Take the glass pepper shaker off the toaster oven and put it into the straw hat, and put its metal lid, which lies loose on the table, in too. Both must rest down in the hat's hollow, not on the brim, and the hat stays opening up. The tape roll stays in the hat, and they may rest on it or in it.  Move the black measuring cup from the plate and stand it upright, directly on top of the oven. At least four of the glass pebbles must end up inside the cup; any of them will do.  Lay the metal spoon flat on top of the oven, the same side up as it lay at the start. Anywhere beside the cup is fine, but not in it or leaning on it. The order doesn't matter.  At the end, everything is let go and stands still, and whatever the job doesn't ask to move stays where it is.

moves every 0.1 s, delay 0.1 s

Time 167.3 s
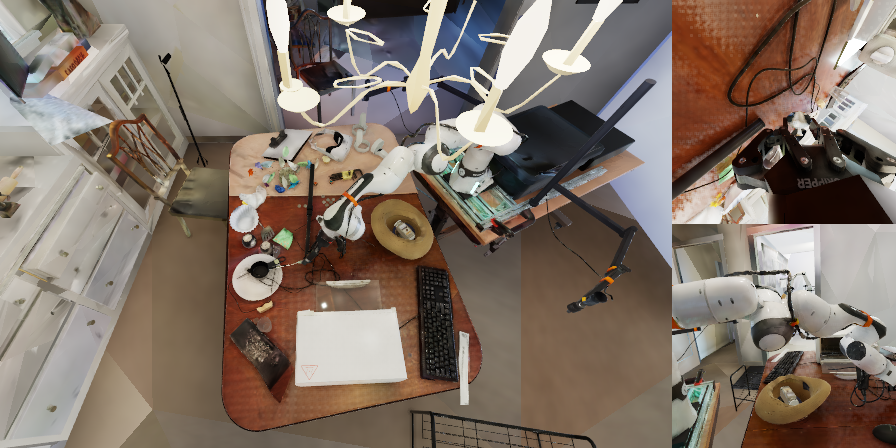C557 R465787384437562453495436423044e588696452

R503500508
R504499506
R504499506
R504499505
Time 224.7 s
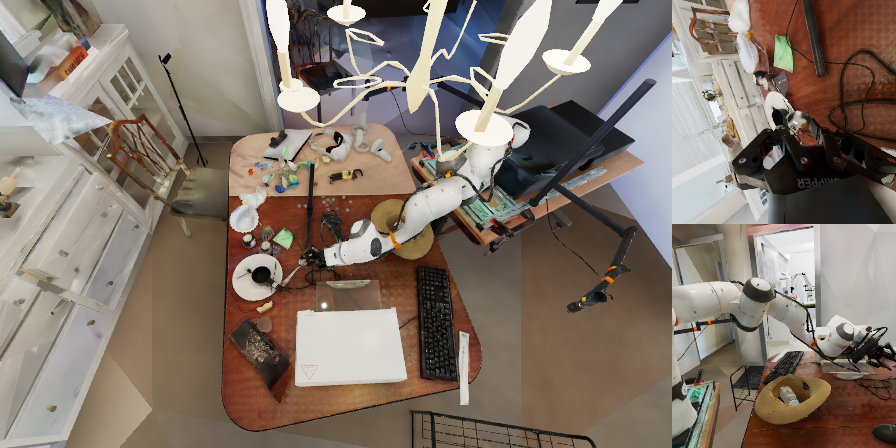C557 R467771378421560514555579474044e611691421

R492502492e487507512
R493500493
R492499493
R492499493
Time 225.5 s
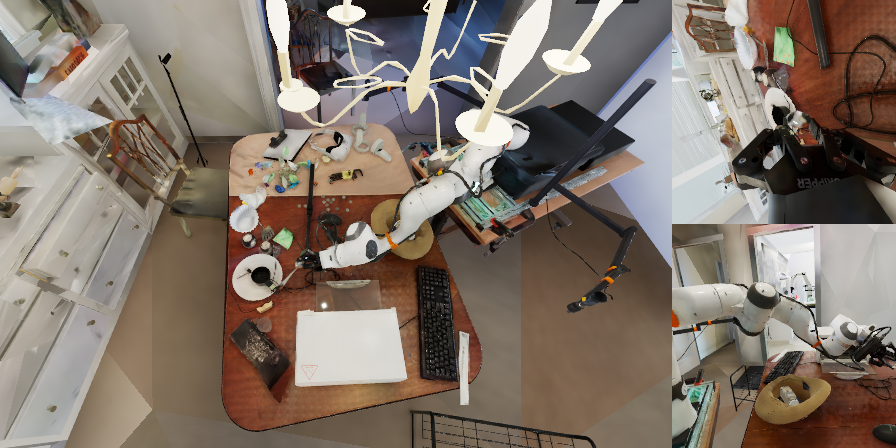C557 R464772375422561514556578473044e606694426

R499501498
hold
hold
hold
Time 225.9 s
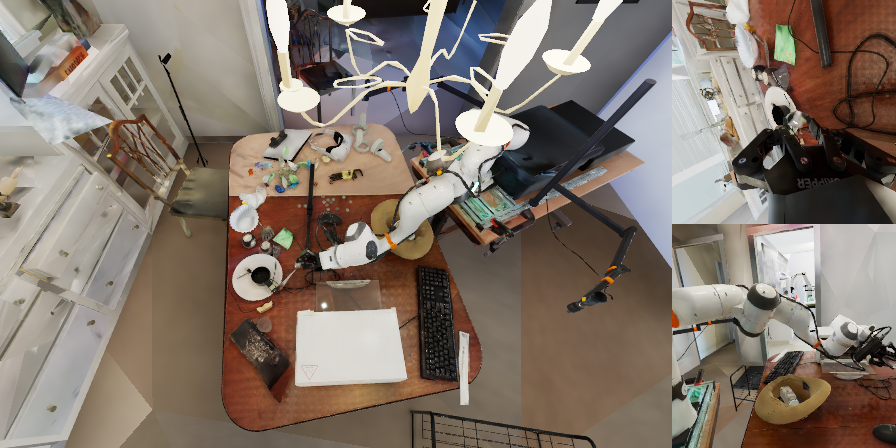C557 R463772374421560513556579475044e606695427

hold
hold
hold
hold
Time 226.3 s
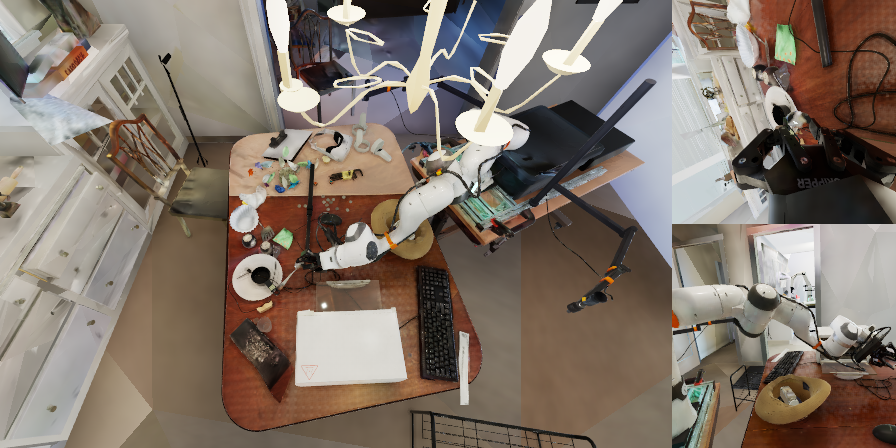C557 R463772374421560513556579475044e606696427

R503502500
R506505501
R508507502498501499490
R510509502496501499490
R511508503494502498490
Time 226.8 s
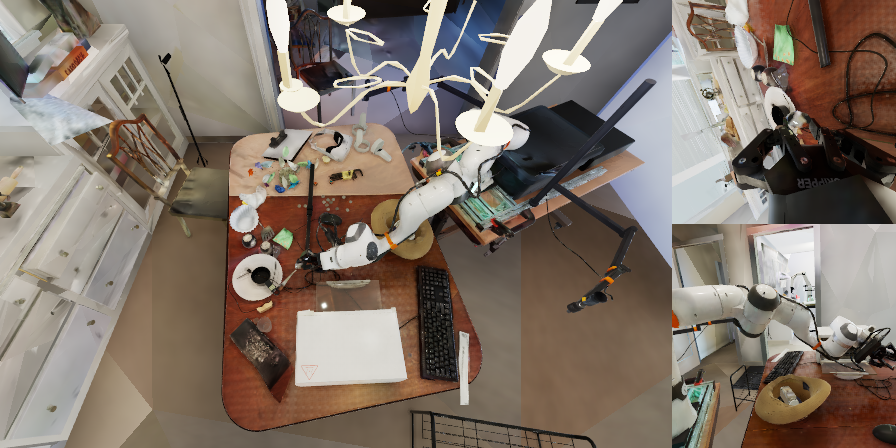C557 R464773374421560513555579473044e606696427

R511507504492503497490
R512506505491504497490
R513503505490505496490
R513502506489506496490
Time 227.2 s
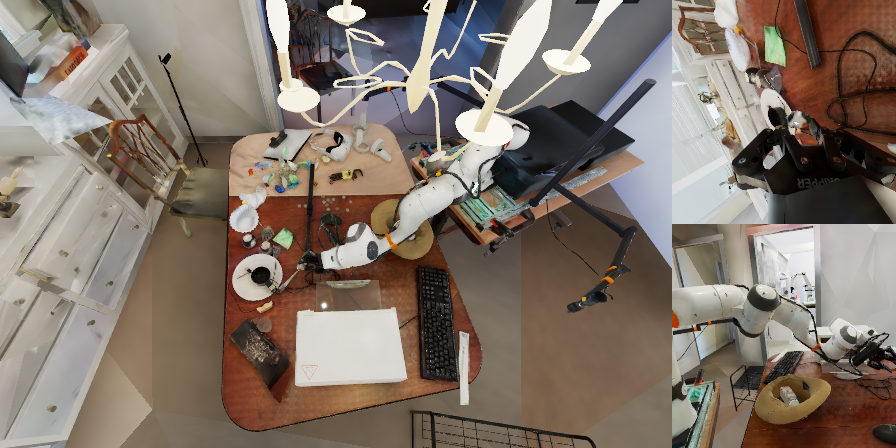C557 R465776375422562512556576467044e606695426

R514501506489506496490
R515502505488506495490
R516503505488506495490e506475492
R516504505487506495490
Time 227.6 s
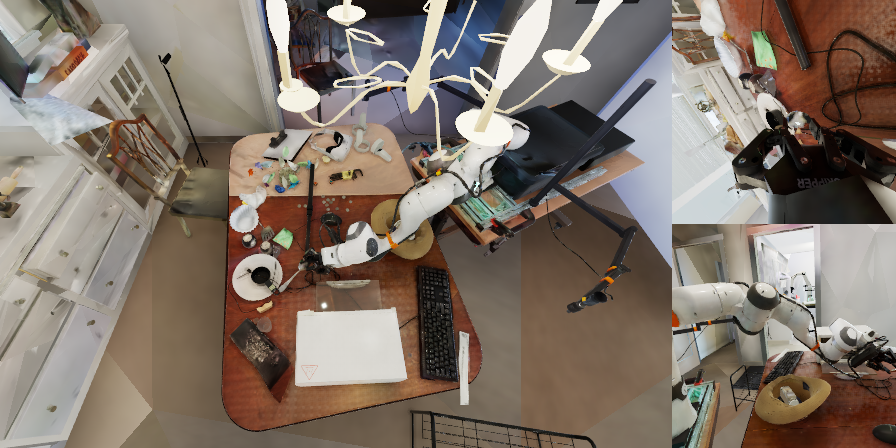C557 R467778375424565509555571457044e607694425

R514503505487505495490
R512503506487505495490
R511502506487504495490
R511503505486505495490
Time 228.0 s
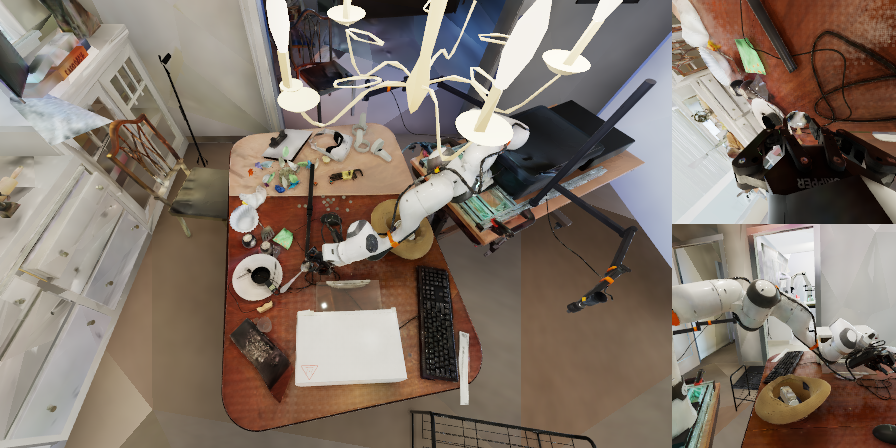C557 R469781376427568505555563446044e606691425

R511503505486505494490
R511503504485505494490
R511504504485505494490
R511504504484505494490
